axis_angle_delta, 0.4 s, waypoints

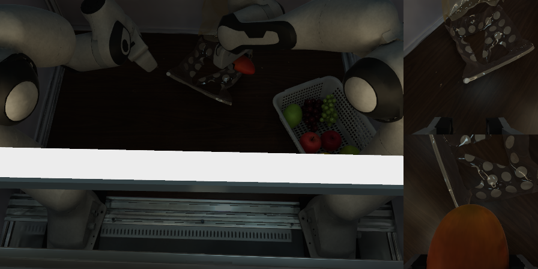R 431 -99 236, -14 -5 -99, 70 -71 -7, 55. L 445 207 236, 22 -30 -93, -81 -59 0, 27. Camera -298 19 1150, 45 -1 -89, 3 -100 2

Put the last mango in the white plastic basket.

right position: -4.5 -19.3 -1.4; rotation: -0.41 -0.01 0.91 20.7; gripper: 5.0
left gripper: 2.8
